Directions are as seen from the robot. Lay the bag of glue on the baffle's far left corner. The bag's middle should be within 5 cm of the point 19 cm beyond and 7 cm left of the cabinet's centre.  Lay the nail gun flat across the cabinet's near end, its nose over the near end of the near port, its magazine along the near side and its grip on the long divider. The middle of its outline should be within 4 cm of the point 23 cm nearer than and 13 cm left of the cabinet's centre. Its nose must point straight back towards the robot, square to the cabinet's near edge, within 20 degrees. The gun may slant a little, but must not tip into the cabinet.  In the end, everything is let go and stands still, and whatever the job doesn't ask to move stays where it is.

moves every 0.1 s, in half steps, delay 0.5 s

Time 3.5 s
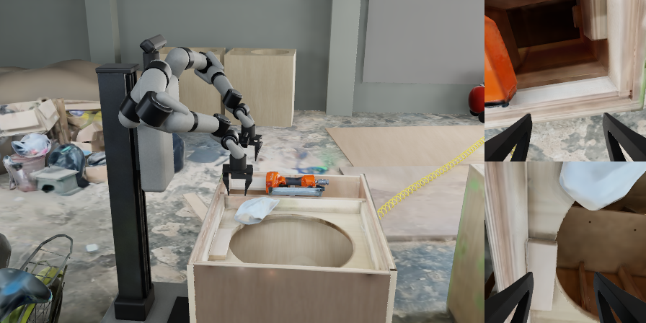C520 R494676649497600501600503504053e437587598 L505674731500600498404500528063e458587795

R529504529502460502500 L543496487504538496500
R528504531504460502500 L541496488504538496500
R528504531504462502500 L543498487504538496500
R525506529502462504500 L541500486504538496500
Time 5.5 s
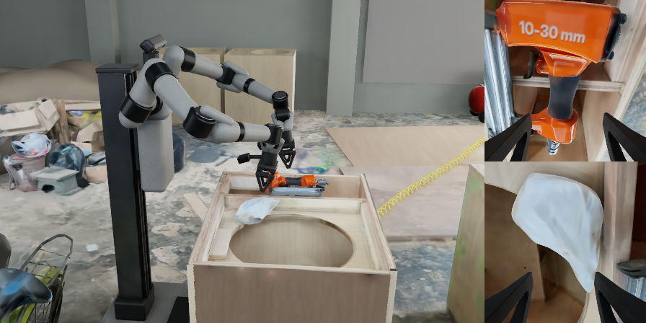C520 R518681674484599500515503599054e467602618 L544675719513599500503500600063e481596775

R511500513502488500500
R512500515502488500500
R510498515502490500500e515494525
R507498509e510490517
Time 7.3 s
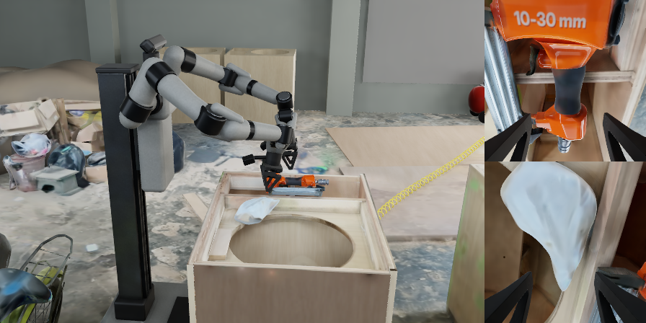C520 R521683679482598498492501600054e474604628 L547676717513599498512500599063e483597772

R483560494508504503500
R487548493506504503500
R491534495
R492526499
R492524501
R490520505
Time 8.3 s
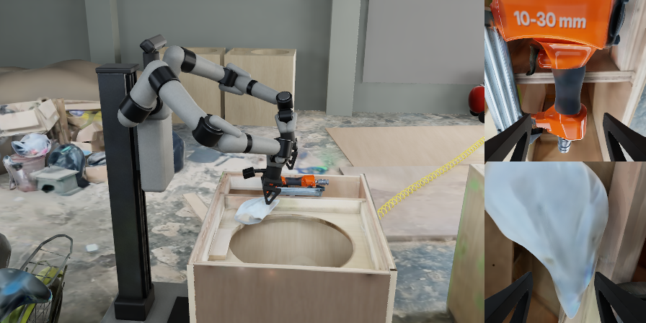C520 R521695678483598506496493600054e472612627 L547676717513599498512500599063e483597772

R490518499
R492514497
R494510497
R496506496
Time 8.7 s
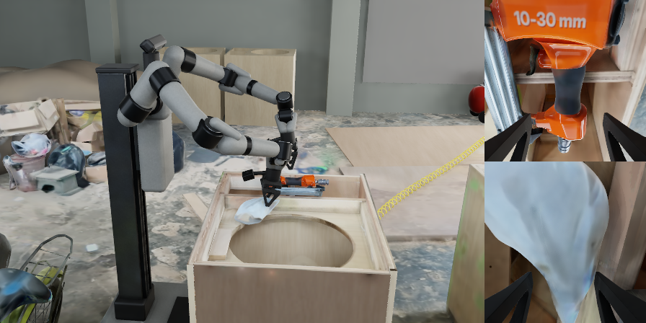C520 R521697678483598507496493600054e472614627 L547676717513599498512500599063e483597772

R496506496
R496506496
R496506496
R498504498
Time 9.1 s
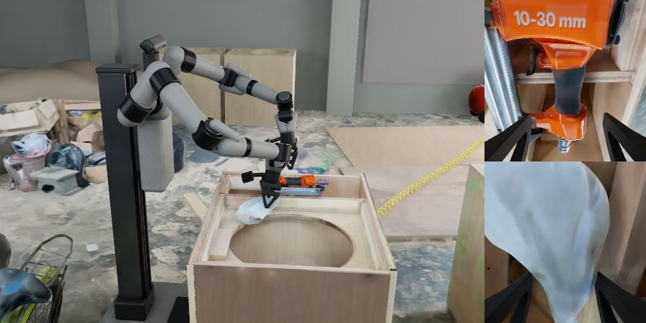C520 R521699679483598507496492600054e472615628 L547676717513599498512500599063e483597772

hold
hold
hold
R500500500502500500461
R500500500502500500461
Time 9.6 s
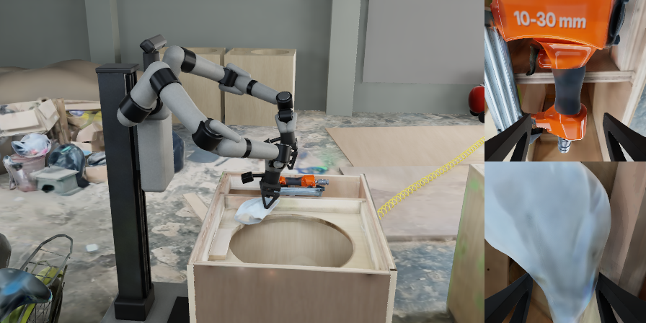C520 R520699679483598507496492600054e472615628 L547676717513599498512500599063e483597772

R500500500500500500474
R500498500500500500484
R500498502500500500484
R500498502500500500485
R502470500
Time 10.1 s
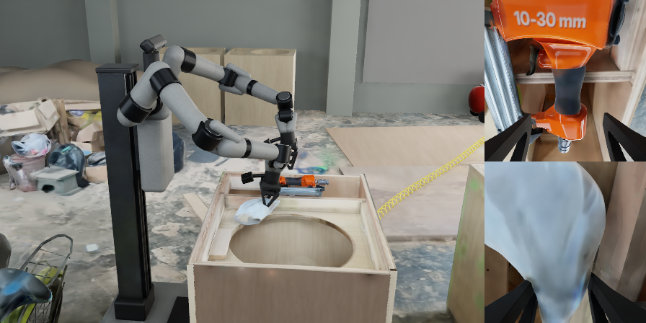C520 R520700679483598507496492600037e472615628 L547676717513599498512500599063e483597772

R502444500
R506412497
R514388498
R512426499
R510472497
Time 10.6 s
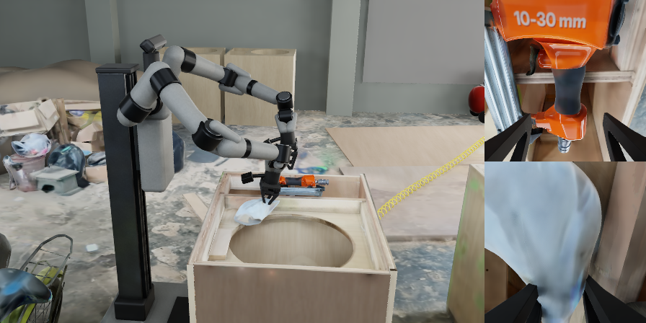C520 R520699679482598508496492600032e472614627 L547676717513599498512500599063e483597772

hold
R498502496
hold
hold
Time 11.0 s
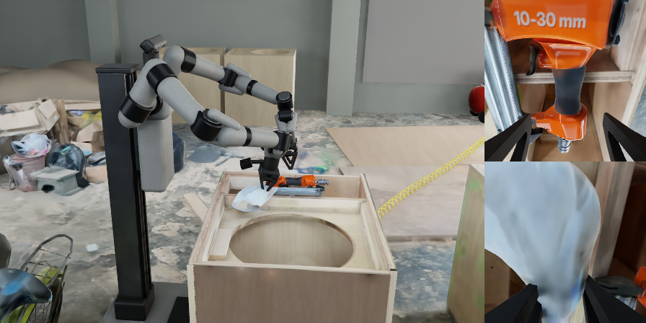C520 R519684679482598508496491600031e472606624 L547676717513599498512500599063e483597772

hold
hold
hold
R507500493502510498490 L502510500
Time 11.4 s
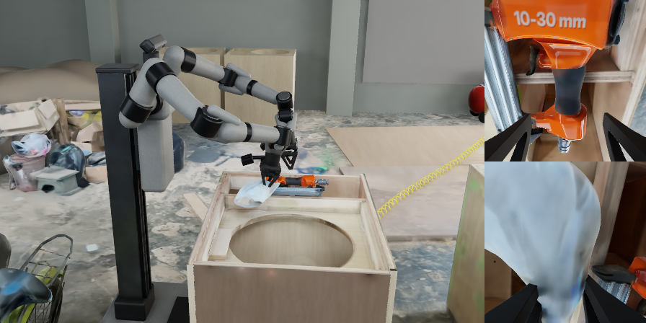C520 R520682679482598508496492600031e472604624 L547676717513599498512500599063e483597772

R516500484504518496490 L504518500
R525500471503530494490 L504532500
R533498468503536494490 L504536500
R535498466505538493490 L504544500
R535496468505538491490 L506546497
R533496468505540493490 L506542497
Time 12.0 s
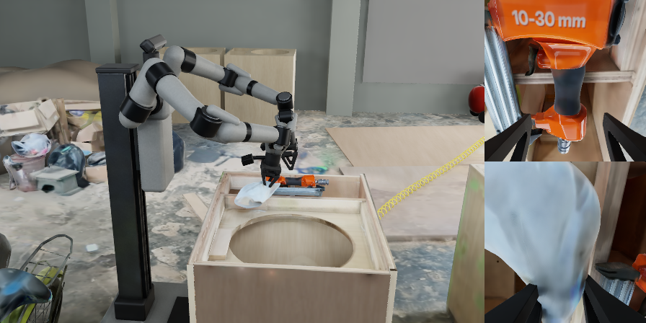C520 R521682678484598508500492600031e471603623 L547677718514599499512500599063e483598772

R535496468507540493490 L504536496
R537496466507540491490 L504528496
R535498466505538491490 L504522498
R535496468505538493490 L504514498
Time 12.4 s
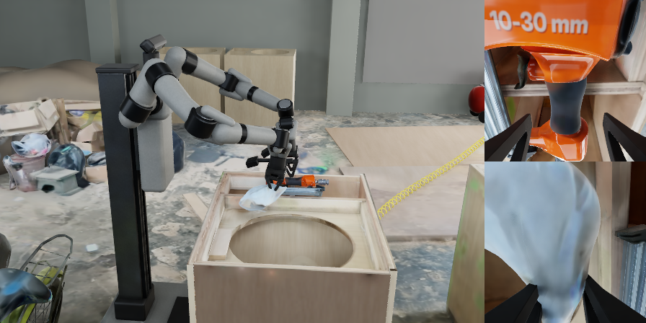C520 R527682671492599512524490597031e467603618 L548685718514599499512500599063e484603770

R535494470507540491490 L504508498
R537494472507540491490 L502502498
R537498470507538493490
R539498474507538491490
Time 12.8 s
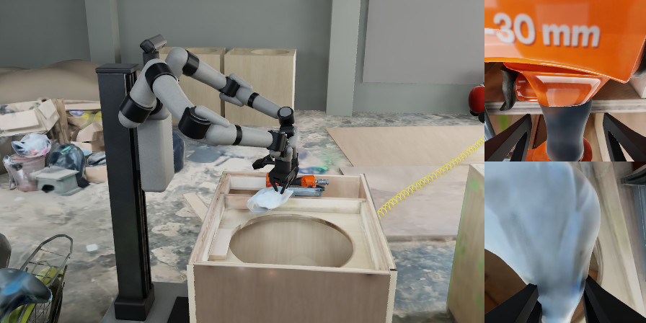C520 R534682664501599516550485585031e463602613 L549693718513599499512500599063e484607768

R540498476507538491490
R540498482509538493490
R542496483511538493490
R542500483509540493490
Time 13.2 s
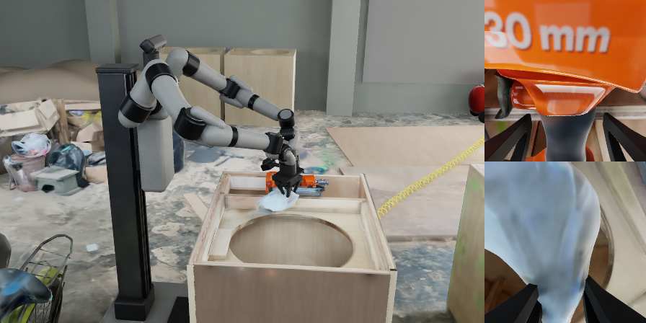C520 R541682658511598518571480568031e461602610 L549694718513599499512500599063e485608767

R543502487509540493490
R546500495511538491490
R548498497513536491490
R548502497513536493490
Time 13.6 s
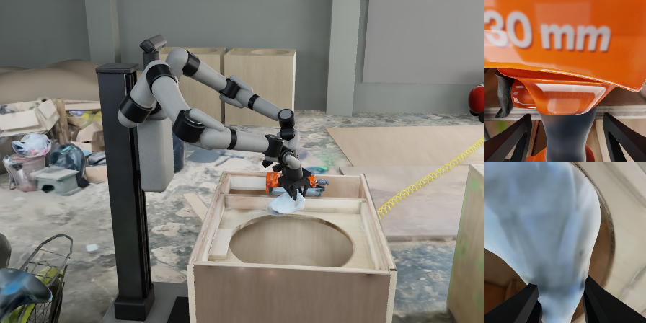C520 R548683652521596518586473544031e460603610 L549694718513599498512500599063e485608767

R548502497511538493490
R548502501513538491490
R549502505513536491490
R549504503513536493490
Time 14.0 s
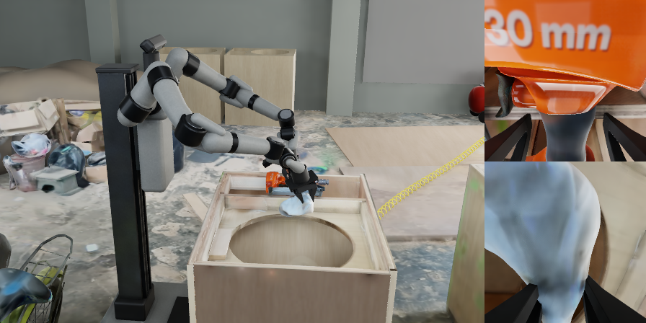C520 R556684648530594516593467517031e461607611 L549694718513599498512500599063e485608767

R549504503513536493490
R551506505513536491490
R551508507513538493490
R551518511513536493490
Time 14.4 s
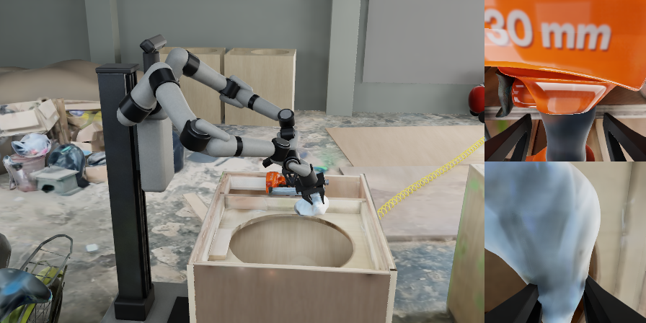C520 R566685646539591514592462488031e465612616 L549694718513599498512500599063e485608767

R550522515511530493490
R538518518508520495490
R524518520504510498490
R520516516
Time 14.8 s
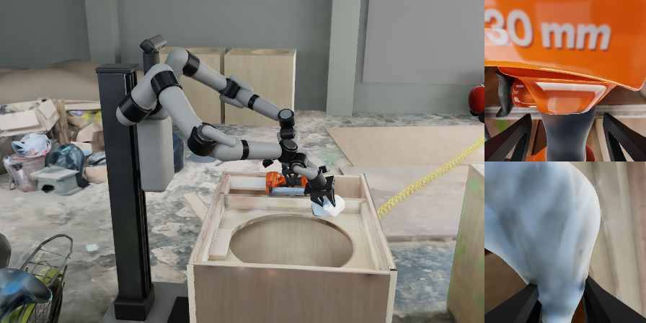C520 R575686644547588509583460461031e469618623 L549694718513599498512500599063e485608767

R518514516
R515512512
R515506512
R513502513
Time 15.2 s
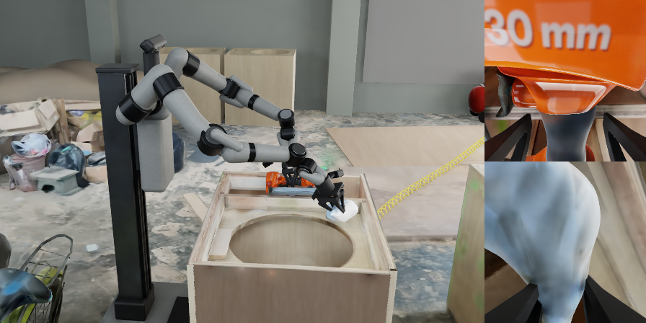C520 R583691645550586505572461443031e475622634 L549694718513599498512500599063e485608767

R511502513502500496490
R509506513
R509508511
R507508511
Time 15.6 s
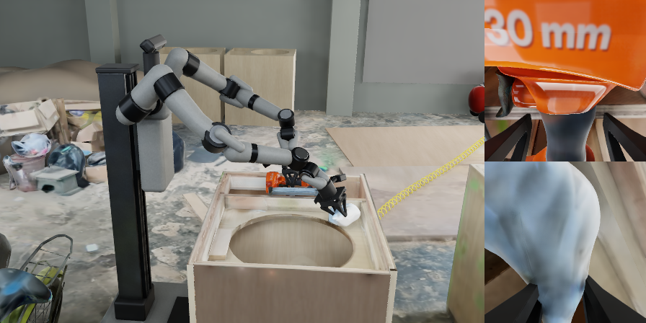C520 R585695645550586504572461442031e478622640 L549694718513599498512500599063e485608767

R503506512
R503504510
R503502510
R501502510
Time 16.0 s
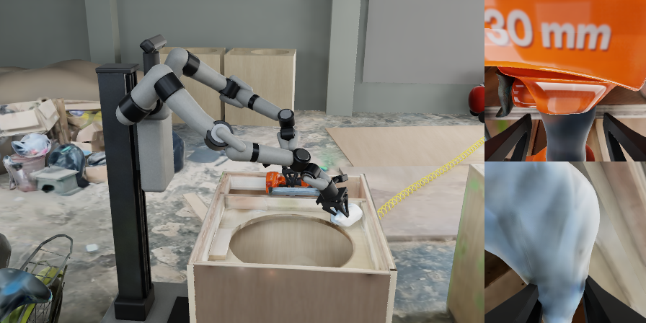C520 R587695646552585504570460441031e479621644 L549694718513599498512500599063e485608767

R501500508
R501500506
R501502506
R500502504
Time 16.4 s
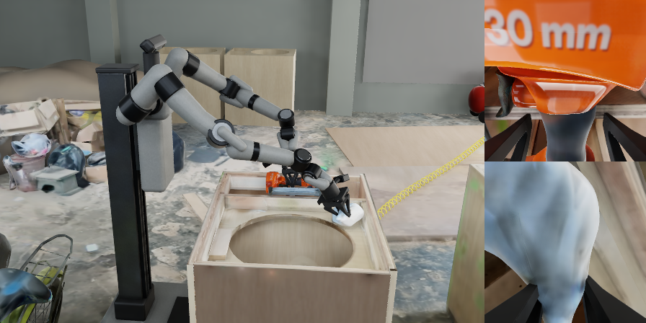C520 R588695646553585504570459441031e481620646 L549694718513599498512500599063e485608767

R501502506
R498502504
R498502504
R498502498
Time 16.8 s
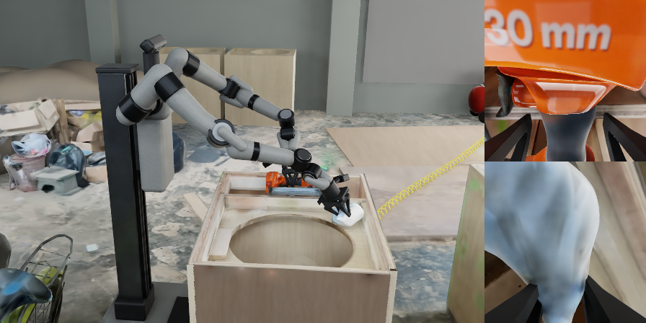C520 R588695646553585504570459442031e481620646 L549694718513599498512500599063e485608767

hold
R500502498500500500540 L500500500500498500460
R500502498500500500540 L500500500500498500460
R500500500500500500536 L500500500502500500460
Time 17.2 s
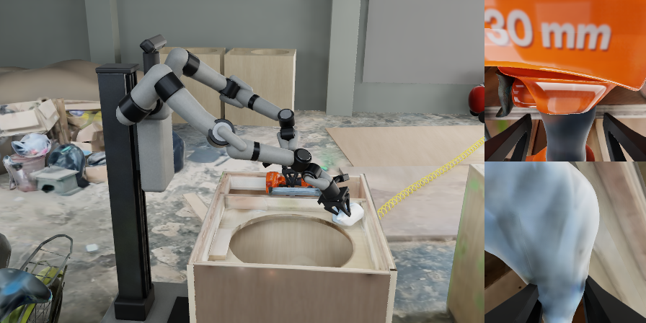C520 R589695647553585504570459442031e481620646 L549694718513599498512500599063e485608767

R500498496500500500517 L500500500502500500460
R501498494498500500506 L500500500500500500460
R502496498 L500500502500500500460
hold
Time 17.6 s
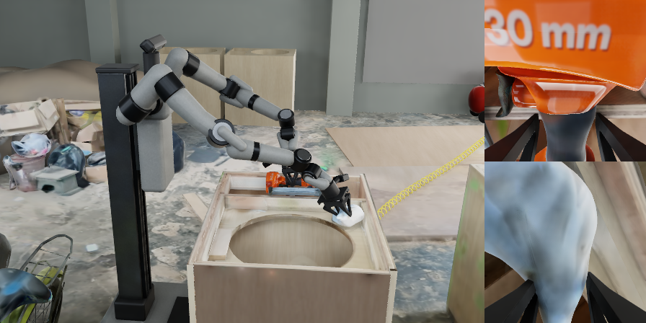C520 R588696647553585505570459442049e481620646 L549694717513599498512500599046e485608767

hold
R488478497 L500492500
R475458497 L500482500
R471438473 L500470500
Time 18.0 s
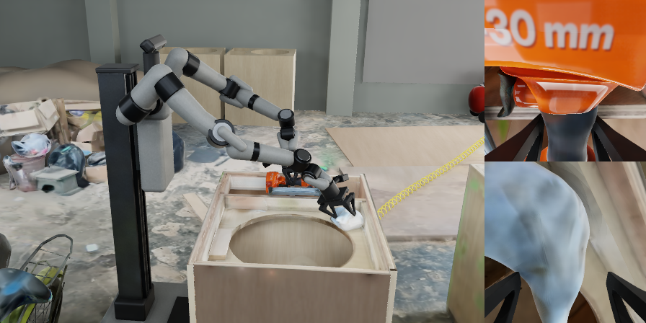C520 R588696647553585505570459442075e481620646 L549694717513599498512500599041e485608767

R471428455496506496500 L502456498
R472446467 L510452495
R469454469 L513440487497500494490
R464450464 L512434483497500492490
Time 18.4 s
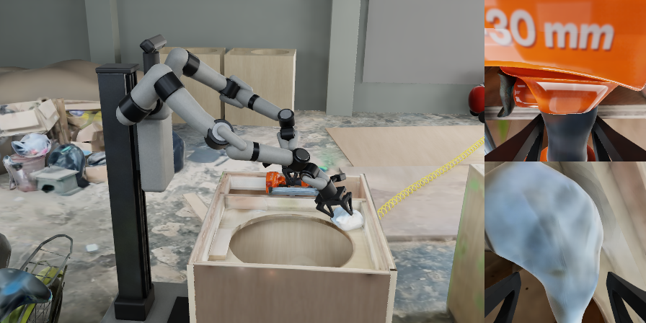C520 R585696651551586507572462443075e479620642 L549694718513599498512500599041e485608767

R470448461 L510436477495502492490
R471452453 L512444481495502492490
R470460461 L510452485497500494490
R472464465 L511456489497500494490
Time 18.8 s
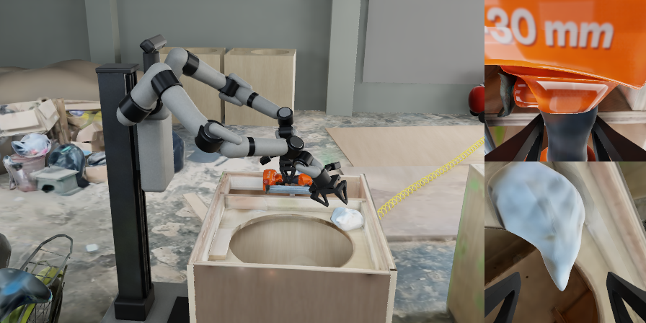C520 R579684647552585506571460442075e473617628 L546692720510599501511498599041e484606769

R478470468 L513458487495500494490
R481478476 L514462484495500494490
R484484482 L516466484495500494490
R486486485 L517470486495502494490
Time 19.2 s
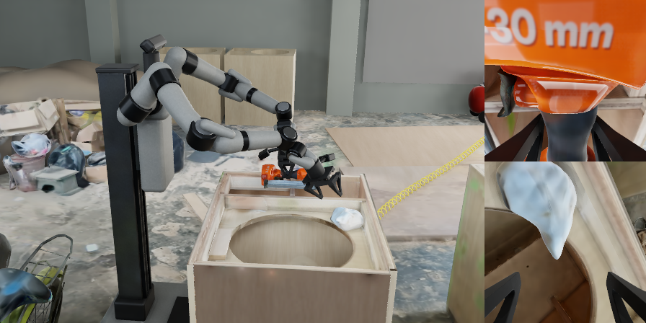C520 R573674642553585506571460442075e468612618 L544686718511599500512499599041e483603771

R489488487 L517470486495502494490
R491490491 L517470486497500494490
R491492493 L517470486497500492490
R491492493 L513474487495502494490
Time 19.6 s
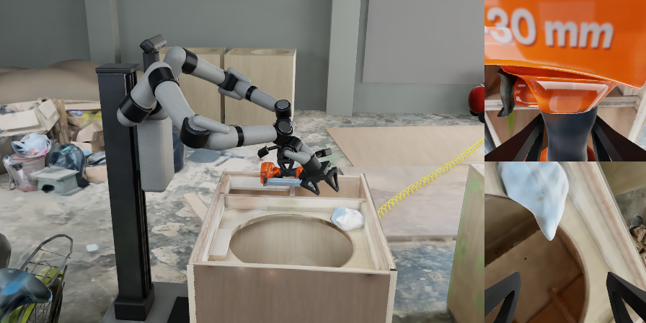C520 R570668637553585505570459442075e464608613 L544685719510599501511498599041e483601772

R491492493 L509484493
R491492491 L506494497
R493496495
R496498496
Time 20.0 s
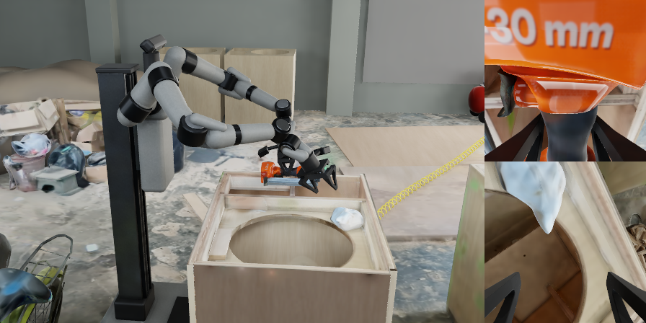C520 R568666635553584505570459441075e462606611 L544684718511599501511498599041e483601772

hold
hold
hold
hold
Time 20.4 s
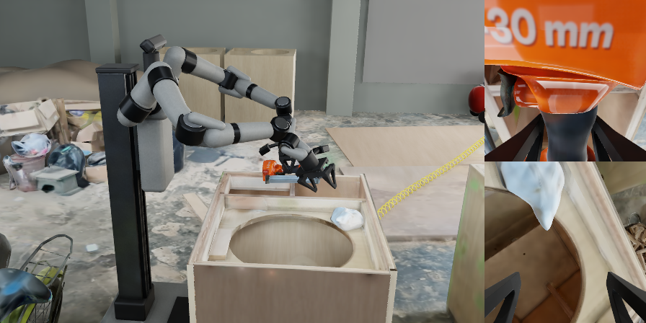C520 R567664633553584505570459442075e461605610 L546681717513599499511499599041e483600772

hold
hold
hold
L489500495500508500490
L479500490500518502490
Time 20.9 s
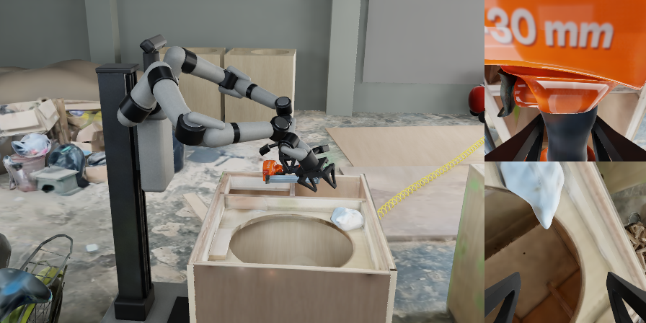C520 R567664633553585504570459441075e461605610 L546681717513599499511499599041e483600772

L464502480498530502490
L457504474498536502490
L451506471498540504490
L447510476498540504490
L447512474498540504490
L445512472498540504490
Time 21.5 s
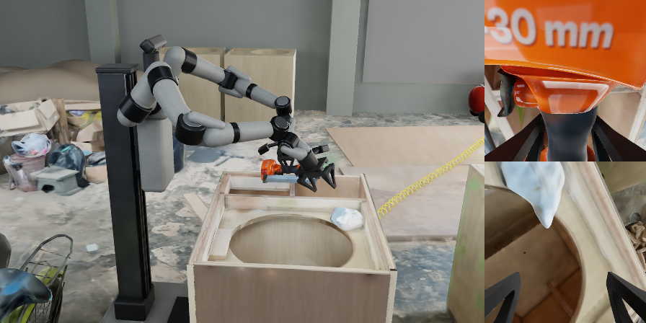C520 R567664633553585504570459441075e461605610 L544681716513599498519500598041e483600772

L449510473498538504490
L448508469496538504490
L446506468496540504490
L444508468496540504490
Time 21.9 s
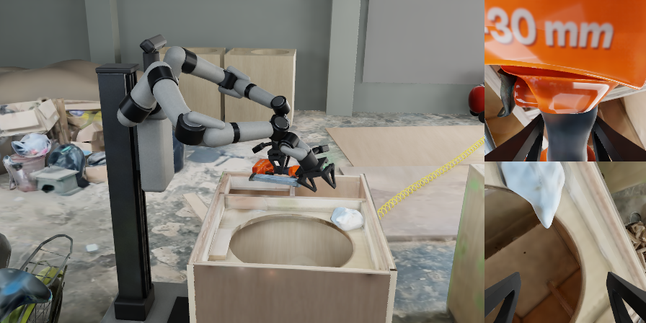C520 R567664633553585504570459441075e461605610 L536681712511599494545500589041e483600772

L444510468497540506490
L444512468497540506490e503504490
L444510468496540504490e503490490
L444504468496542504490
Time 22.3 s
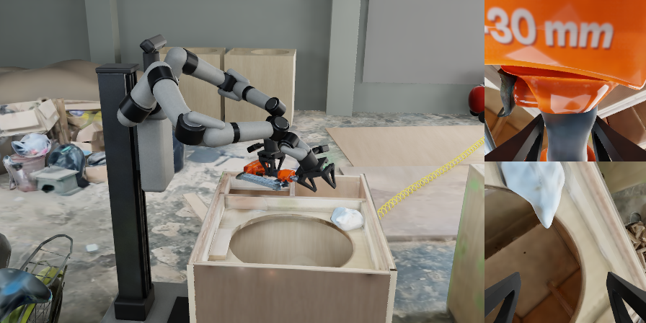C520 R567664633553585504570459441075e461605610 L528681708508599491568501574041e482603772

L454498467496540502490
L448504469496540502490e508462479
L442508470496542504490e509448475
L449502471498542504490
